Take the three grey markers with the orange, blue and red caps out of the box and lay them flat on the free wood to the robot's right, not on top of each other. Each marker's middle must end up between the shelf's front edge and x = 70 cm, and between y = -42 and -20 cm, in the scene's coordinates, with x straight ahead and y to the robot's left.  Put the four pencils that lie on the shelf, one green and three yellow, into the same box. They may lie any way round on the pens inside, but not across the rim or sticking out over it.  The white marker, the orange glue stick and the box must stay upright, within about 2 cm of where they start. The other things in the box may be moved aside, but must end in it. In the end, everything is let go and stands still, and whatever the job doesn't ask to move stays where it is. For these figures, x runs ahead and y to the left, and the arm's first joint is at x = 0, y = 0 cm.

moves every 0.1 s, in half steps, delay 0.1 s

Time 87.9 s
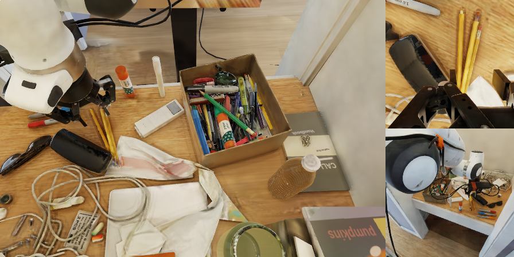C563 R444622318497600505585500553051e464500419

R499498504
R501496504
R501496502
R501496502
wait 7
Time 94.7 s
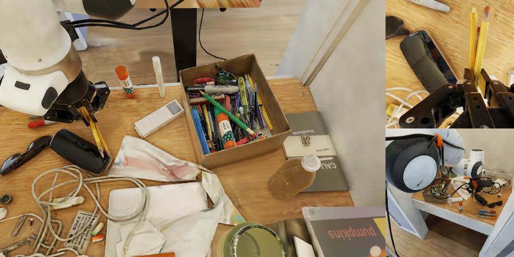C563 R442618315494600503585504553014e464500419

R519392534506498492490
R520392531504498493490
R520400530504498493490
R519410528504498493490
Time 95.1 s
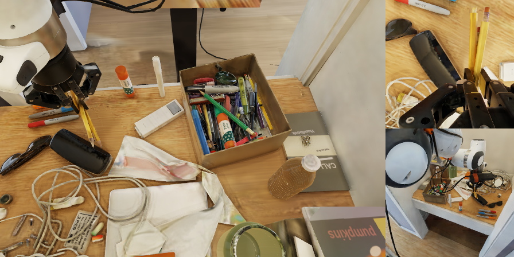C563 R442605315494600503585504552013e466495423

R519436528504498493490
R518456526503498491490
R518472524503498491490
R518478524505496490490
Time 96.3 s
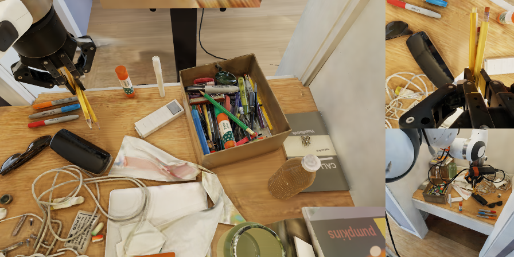C563 R444595319498600505585499553013e467489427

R499504496
R498502494
R498502494
R498502494
R498502494
R498500494
R498502494
R498502494
R498500494
R498502494
R499502496
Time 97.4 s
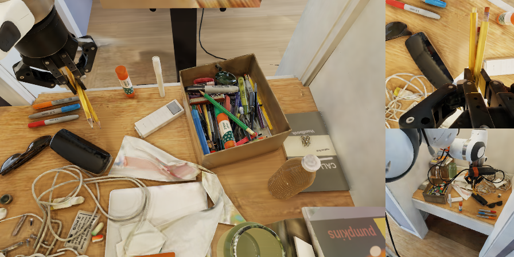C563 R444595319498600505585499553013e467489427

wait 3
R517502501501498502490
R535502504502496501490
R561500508503492503490
R581500513504490505490
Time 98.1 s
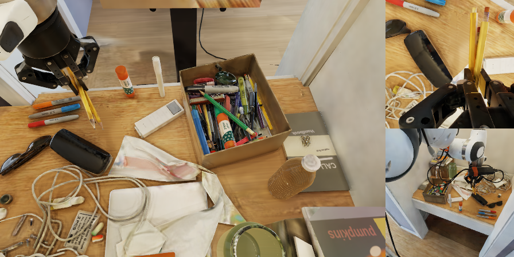C563 R446595319498600505584499554013e468489427

R591496518504490507490
R591492524504490507490
R586488528505490509490
R580486530505490511490
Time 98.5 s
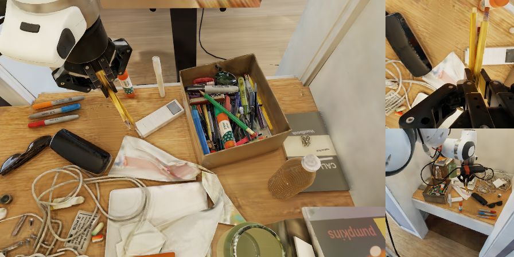C563 R461596319499600506581498558013e472488427

R577488533505490511490
R577488533505490511490
R578490535505490511490
R578492535506490513490
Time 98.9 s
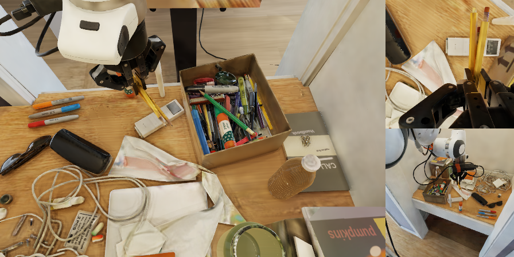C563 R475596320497600507578498563013e476487427

R578496535506490513490
R575498533506490513490
R573502534506490513490
R571506533506490513490
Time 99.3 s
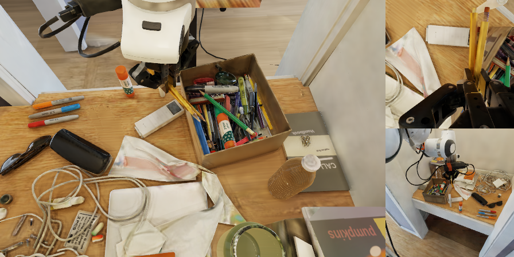C563 R489597322495600508574498567013e480486427

R571512533506490513490
R570516531506490513490
R569522527505490511490
R570528522505490511490
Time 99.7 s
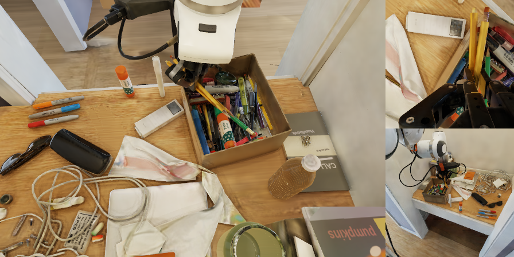C563 R502600325492599510571499571013e485486427

R569536519505492511490
R568540517505492511490
R563548514505492509490
R555552508505492509490
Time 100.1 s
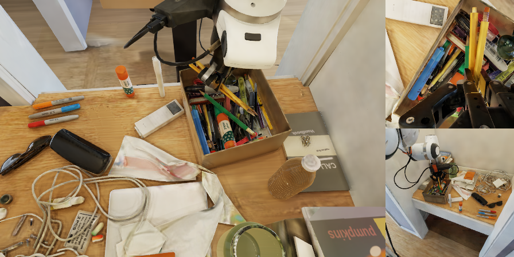C563 R514605329490599512567498574013e489488425

R535542500502494508490
R520542492500496506490
R511540488498498507490
R507540488498500507490
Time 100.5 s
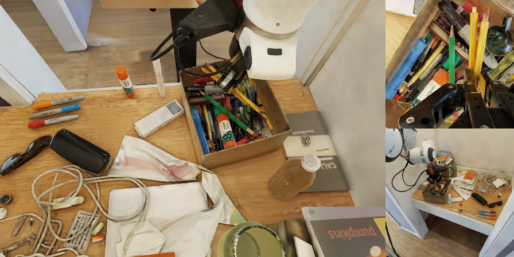C563 R521611331488598514565497576013e491490422

R505536488498500507490
R502532487498500507490
R500526485498498507490
R498522486498498507490
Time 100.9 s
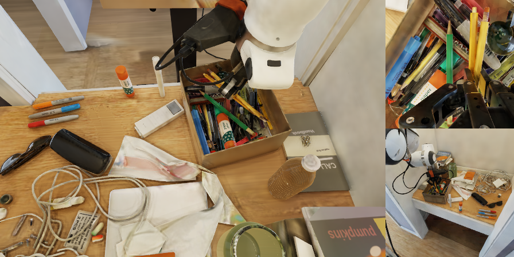C563 R522617331488598514565497576013e491493420

R496518487495500506490
R494518487495500506490
R494520487496500507490
R493516490498498507490
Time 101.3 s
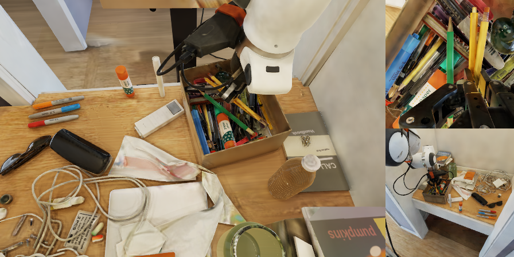C563 R522619331489598514565497576013e492494418

R495512491498498507490
R495506489498498507490
R495502489498500507490
R494502487496500507490
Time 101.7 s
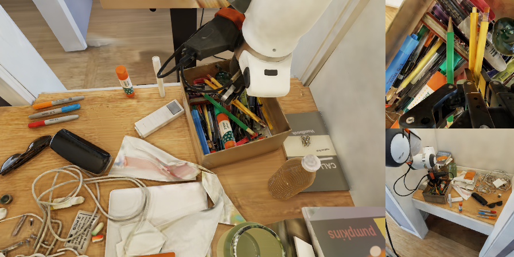C563 R522621331489598514565497576013e492495418

R495502489498500507490
R495502491497500505490
R498502494
hold
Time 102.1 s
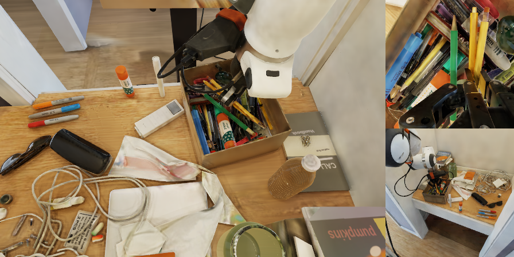C563 R522621330486598513565499576013e492496417

hold
hold
hold
hold
R499500502501500502514
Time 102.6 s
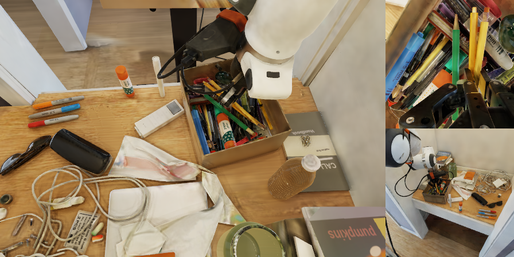C563 R522621329486598512565500576013e492496417

R499500502500500500512
R499500502500500500512
R499500502502500499505
hold
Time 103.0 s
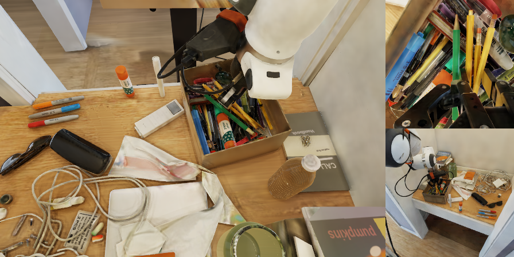C563 R522621329486598512565500576025e492496417

hold
hold
hold
hold
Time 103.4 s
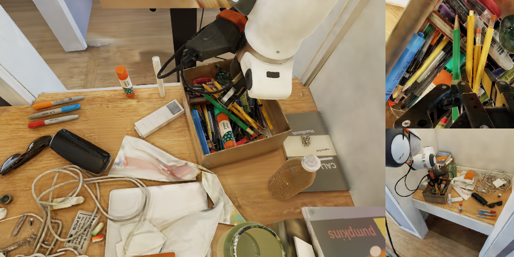C563 R522621329486598512565500576025e492496417

hold
hold
R501484502
R502468501
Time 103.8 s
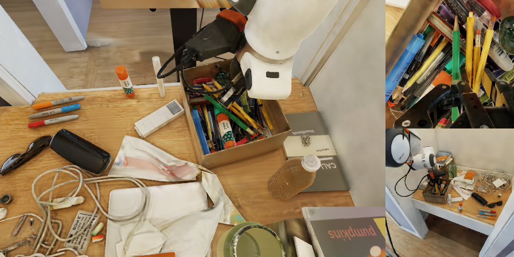C563 R521621329485598513565500576025e492496417

R502442501
R503420503
R503404503499502498500
R501398504499506496500
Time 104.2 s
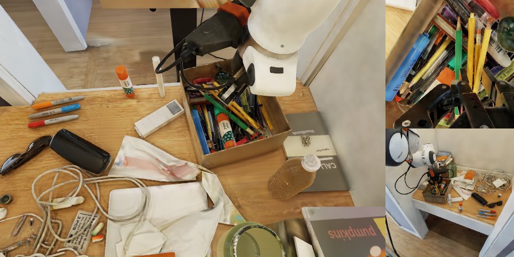C563 R521617328485598513566501576025e492495418

R497398503499512496535
R494402502498518494535
R491406497498526492532
R489408493498532492523
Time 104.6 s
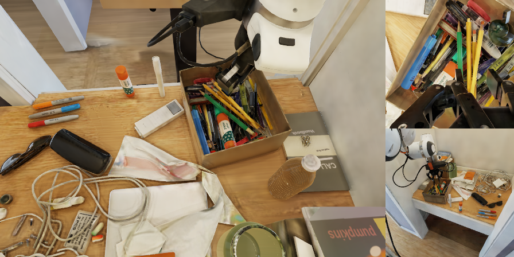C563 R520601326486598512570501571041e492490423

R488414489496534493514
R490418488496536493505
R495434491498530494500
R497448497499524496500
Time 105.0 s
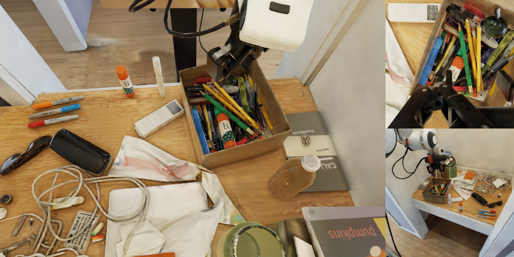C563 R518589323490599512580501560060e491487425

R500468500499516496500
R504482505499510496500
R504490507501506498500
R503492510
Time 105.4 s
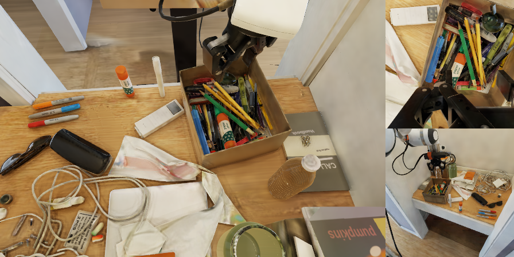C563 R517585322491599512584501554060e491487426

R503492510
R504492507
R502492508
R502492506
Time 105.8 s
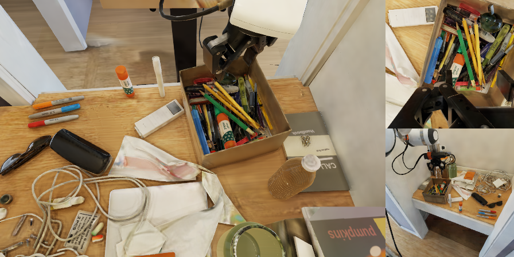C563 R517585322492599512585500553060e491487426

R499494504
R499498504
hold
R499504504
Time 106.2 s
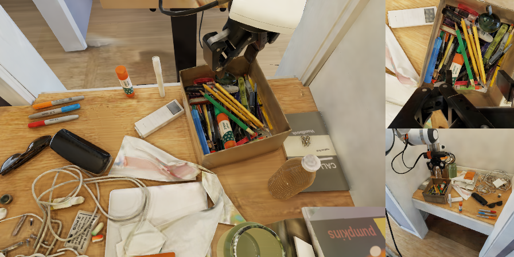C563 R518584323493599512585500552060e491486426

R499504504
R499504502
R501502502
hold
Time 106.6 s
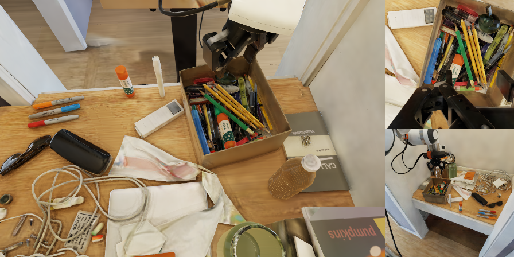C563 R517584323493599513585500552060e491486426

hold
hold
hold
hold
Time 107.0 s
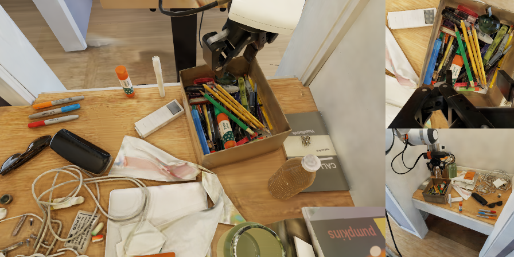C563 R517584323493599513585500552060e491486426

hold
hold
hold
hold
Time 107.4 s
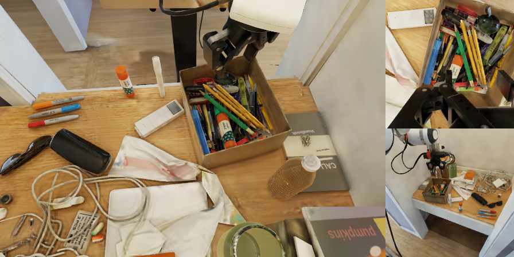C563 R518584323492599513585500552060e491486426

hold
hold
hold
hold
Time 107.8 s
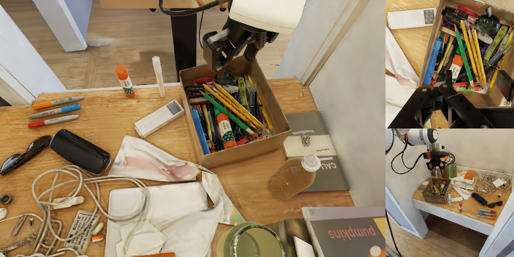C563 R517584323492599513585500552060e491486426

done
